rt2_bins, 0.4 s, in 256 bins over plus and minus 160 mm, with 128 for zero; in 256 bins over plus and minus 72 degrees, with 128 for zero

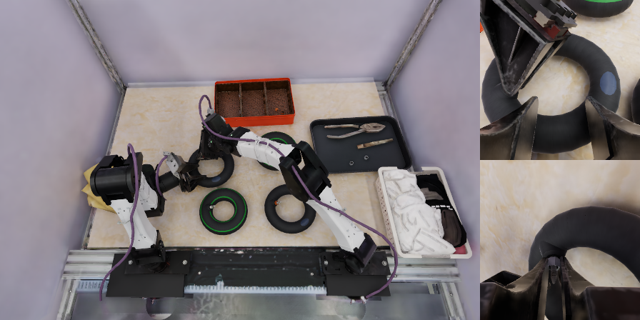R 372 197 48, 33 61 -72, 18 -79 -58, 12. L 307 195 53, 56 -82 -12, -82 -57 2, 50. Camera -160 10 979, 48 4 -88, 1 -100 -4

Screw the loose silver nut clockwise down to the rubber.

0 128 127 127 139 162 92 255 128 128 128 128 128 128 105
